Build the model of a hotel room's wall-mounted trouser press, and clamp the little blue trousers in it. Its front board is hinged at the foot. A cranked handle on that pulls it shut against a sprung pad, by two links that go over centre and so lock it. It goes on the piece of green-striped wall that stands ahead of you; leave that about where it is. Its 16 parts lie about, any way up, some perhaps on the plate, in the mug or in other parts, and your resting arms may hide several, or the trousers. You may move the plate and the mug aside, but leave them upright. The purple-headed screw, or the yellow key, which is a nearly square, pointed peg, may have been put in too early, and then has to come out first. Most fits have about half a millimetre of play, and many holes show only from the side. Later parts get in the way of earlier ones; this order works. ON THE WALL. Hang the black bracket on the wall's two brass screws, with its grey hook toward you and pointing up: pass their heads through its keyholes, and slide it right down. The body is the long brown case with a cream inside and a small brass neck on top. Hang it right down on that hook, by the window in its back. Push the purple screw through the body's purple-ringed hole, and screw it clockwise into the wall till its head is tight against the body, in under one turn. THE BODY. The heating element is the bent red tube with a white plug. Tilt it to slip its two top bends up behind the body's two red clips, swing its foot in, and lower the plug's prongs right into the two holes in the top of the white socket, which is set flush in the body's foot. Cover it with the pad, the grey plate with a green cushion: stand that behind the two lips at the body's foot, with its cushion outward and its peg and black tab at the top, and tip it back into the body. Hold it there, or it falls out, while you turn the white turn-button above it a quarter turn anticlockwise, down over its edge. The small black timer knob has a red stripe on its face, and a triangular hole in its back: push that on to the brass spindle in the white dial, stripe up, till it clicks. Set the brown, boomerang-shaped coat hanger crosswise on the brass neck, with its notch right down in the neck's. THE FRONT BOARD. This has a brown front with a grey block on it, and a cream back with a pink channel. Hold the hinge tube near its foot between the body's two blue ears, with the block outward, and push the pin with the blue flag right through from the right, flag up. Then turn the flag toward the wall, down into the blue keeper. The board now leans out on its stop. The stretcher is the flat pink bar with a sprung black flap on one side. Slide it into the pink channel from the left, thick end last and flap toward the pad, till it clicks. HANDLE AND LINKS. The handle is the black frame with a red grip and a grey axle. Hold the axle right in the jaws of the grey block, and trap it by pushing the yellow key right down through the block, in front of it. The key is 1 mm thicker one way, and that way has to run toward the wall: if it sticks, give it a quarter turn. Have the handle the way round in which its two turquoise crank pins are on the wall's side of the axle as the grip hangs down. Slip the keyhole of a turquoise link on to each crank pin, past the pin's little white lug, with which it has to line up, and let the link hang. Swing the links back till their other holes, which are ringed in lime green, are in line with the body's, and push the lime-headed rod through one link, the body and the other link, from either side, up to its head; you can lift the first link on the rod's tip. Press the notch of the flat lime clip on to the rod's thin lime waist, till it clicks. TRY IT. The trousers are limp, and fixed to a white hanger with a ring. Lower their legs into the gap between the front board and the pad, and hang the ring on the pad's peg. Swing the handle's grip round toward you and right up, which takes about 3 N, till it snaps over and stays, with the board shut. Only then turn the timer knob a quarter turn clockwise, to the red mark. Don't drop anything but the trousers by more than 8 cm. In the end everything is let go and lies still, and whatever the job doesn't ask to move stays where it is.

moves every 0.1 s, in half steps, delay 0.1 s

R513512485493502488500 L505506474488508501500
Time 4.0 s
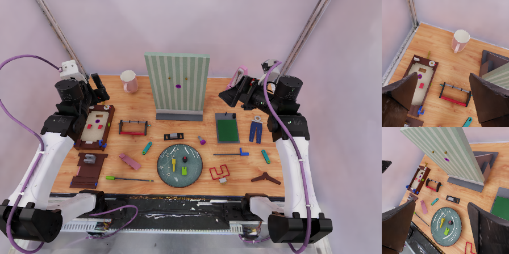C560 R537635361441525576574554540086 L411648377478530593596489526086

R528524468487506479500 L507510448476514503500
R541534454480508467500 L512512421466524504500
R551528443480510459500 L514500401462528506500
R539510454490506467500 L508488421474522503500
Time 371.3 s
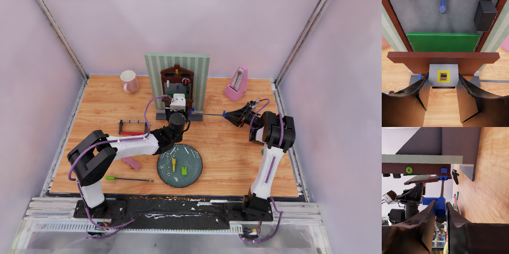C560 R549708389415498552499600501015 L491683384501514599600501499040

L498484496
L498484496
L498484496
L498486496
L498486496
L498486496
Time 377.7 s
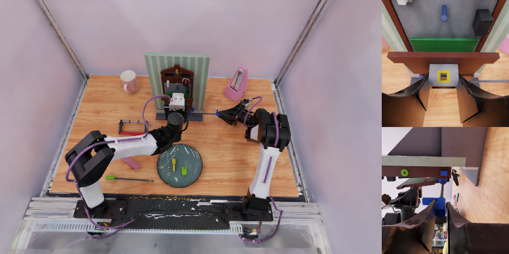C560 R540708390414500551500600501015 L490681383503512599600501497040

hold
hold
hold
R492500498
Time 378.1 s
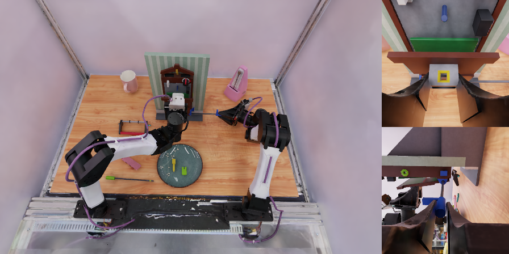C560 R540708390414499551500600501015 L490681383503512599600501497040

R486500499
R482502499
R478502499
R474500499
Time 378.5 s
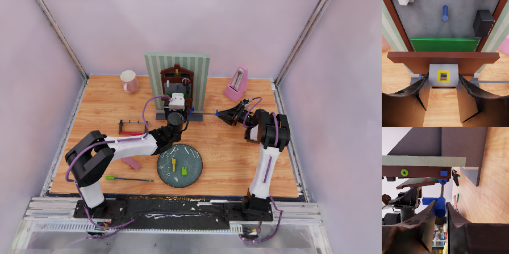C560 R540708390414499551500600501015 L490681383502512599600500498040

R470500500
R474500499
R480500499
R480498499
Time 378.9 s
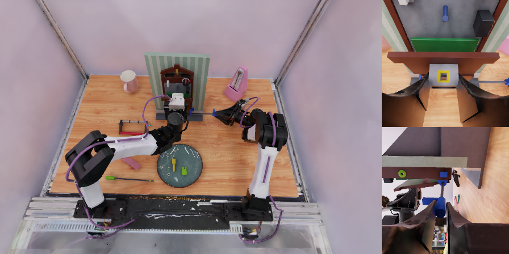C560 R536708390414499551499600500015 L490681384502511599600500498040

R480498499
R478498499
R478498499
R478498499
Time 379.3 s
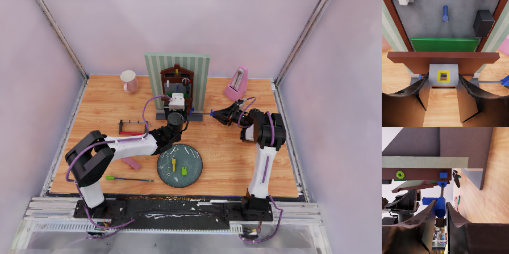C560 R533708390414499551499600500015 L490681384502511599600500498040

R478498499
R478498499
R474498499
R470498500
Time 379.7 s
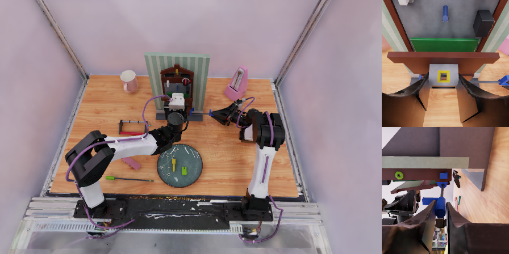C560 R532708390414499551499600500015 L490681384502511599600500498040

R464498500
R462498500
R468498498
R478498497
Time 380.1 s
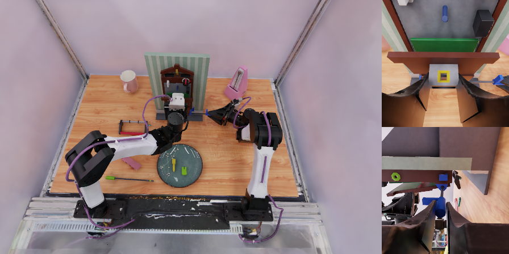C560 R527708391414499551499600500015 L490681384502512599600501498040

R480498497
R478498499
R478498499
R476498499
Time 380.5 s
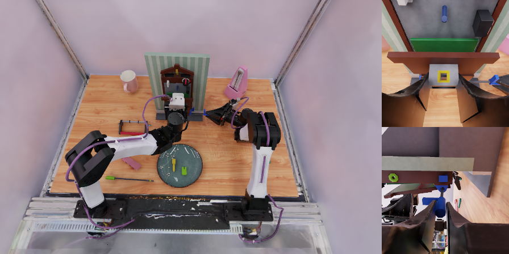C560 R524708391414499551499600500015 L490681384502512599600501498040

R478498497
R478498499
R476498497500498500490
R476496499
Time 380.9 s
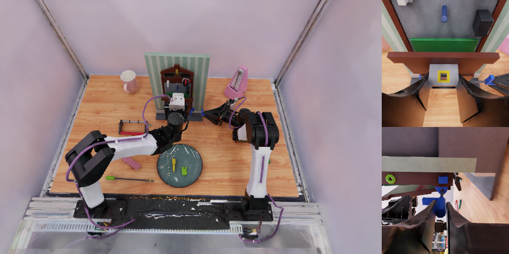C560 R522708391414499552499600500015 L490681384502512599600501497040

R476496499
R476496499
R476498497
R474496499
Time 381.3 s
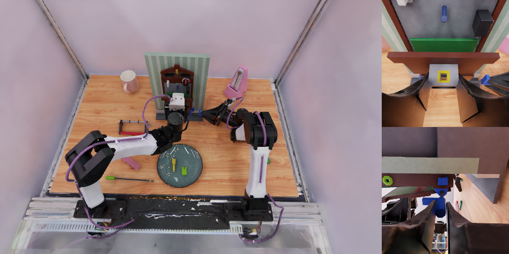C560 R519708391414499552499600500015 L490681384502512599600501497040

R474496499
R474496499
R472498498
R472496498
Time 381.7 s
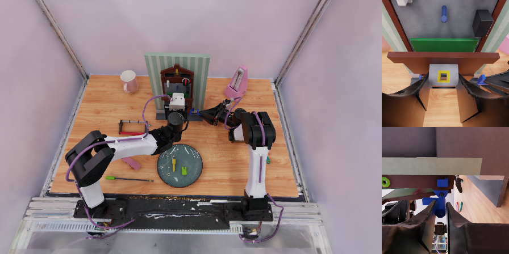C560 R516708391415499552499600500015 L490681384502512599600501497040

R470496498
R468496498
R470496498
R478496499
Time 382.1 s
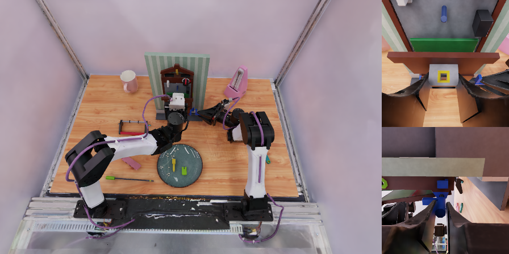C560 R514708391415499553499600500015 L490681384502512599600501497040

R484498499
R486496499
R488496499
R488496499502494500490
R488498499
R488498499
R490496499
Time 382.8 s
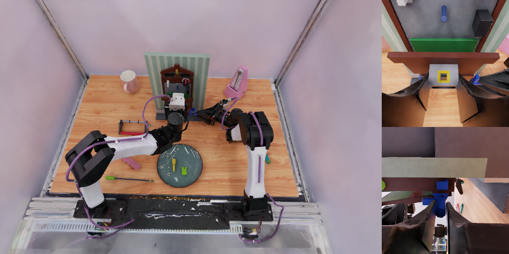C560 R513708391415499553499600499015 L490681384502512599600501497040

R496498498
hold
R502498498
R504498498
R502498498
R504498498
R504498498
R504498498
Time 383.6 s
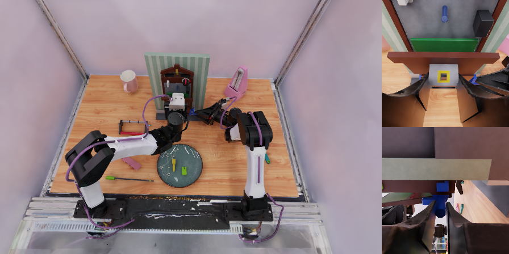C560 R511708391414499552499600500015 L490681384502512599600501498040

R504498498
hold
hold
hold
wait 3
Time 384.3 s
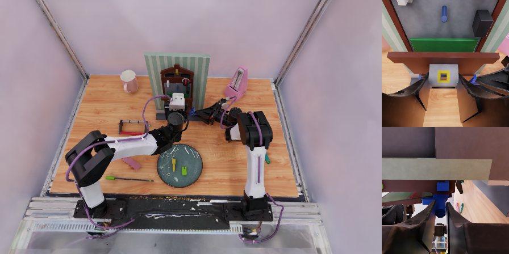C560 R511708391414499551499600500015 L490681383502512599600501498040

L500502494504500500490
L501504488508500500490
L503504486510500499490
L499506486514500499490
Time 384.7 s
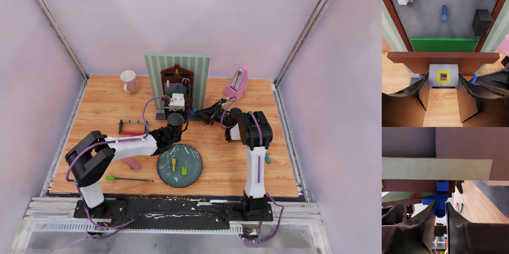C560 R512708391414499551499600500015 L490681383503510599600501497040

L501506484516498499490
L499504486514498499490
L499504490510498499490
L500502494
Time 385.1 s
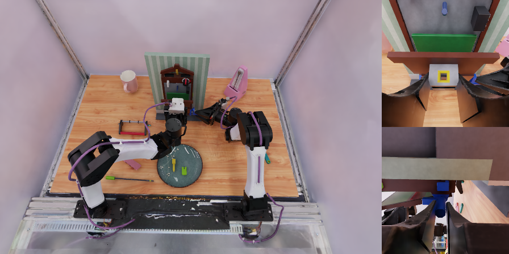C560 R512708391414499551499600501015 L490681382503504600600500497040

L500502496
L500502496
hold
hold
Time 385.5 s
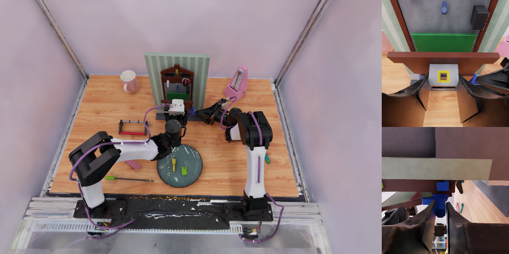C560 R512708391414499551499600500015 L490681381503503600600501497040

hold
hold
hold
L498500502498500498515
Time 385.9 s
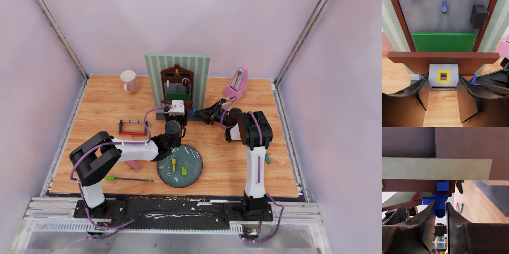C560 R512708391414499551499600500015 L490682381503502600600501497040

L496502504498500498515
L496502504498500500515
L496502504
L498502504
